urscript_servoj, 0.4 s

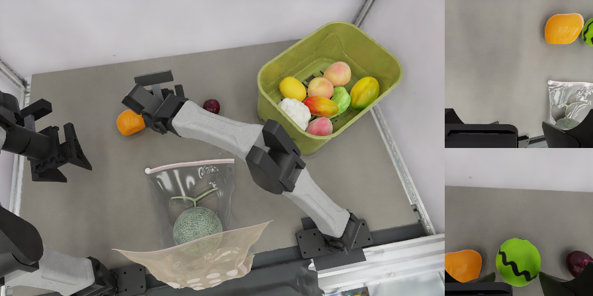R joints 49 141 125 -39 34 37, 433 86 67, 73 -1 -68, 1 -100 3, 73. L joints 15 100 85 -78 18 6, 267 324 141, 3 -31 -95, 15 -94 31, 74. Camera -10 10 826, 37 -8 -92, -19 -98 1
servoj([0.8591, 2.4633, 2.1794, -0.6866, 0.5936, 0.6474]) # right
rq_move(4) # right
servoj([0.2573, 1.7475, 1.4817, -1.3541, 0.3119, 0.1068]) # left
rq_move(0) # left

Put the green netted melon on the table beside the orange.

servoj([0.8633, 2.4414, 2.1607, -0.6924, 0.5960, 0.6516]) # right
rq_move(1) # right
